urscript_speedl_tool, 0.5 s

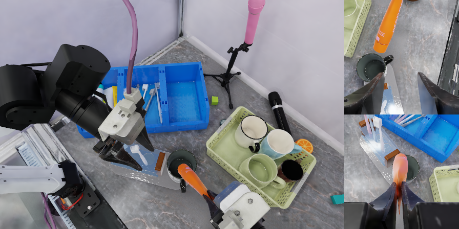R 68 433 56, -55 33 76, 78 -12 62, 6. L -54 428 129, 77 46 -43, -47 -4 -88, 39. Camera 767, 0 89 46, 100 0 0

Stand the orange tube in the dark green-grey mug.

speedl(in_tool([-0.007, 0.019, 0.122, -0.24, -0.39, 0.27]), a=5) # right
rq_move(255) # right
speedl(in_tool([-0.027, -0.008, -0.053, 0.44, -0.05, -0.22]), a=5) # left
rq_move(133) # left
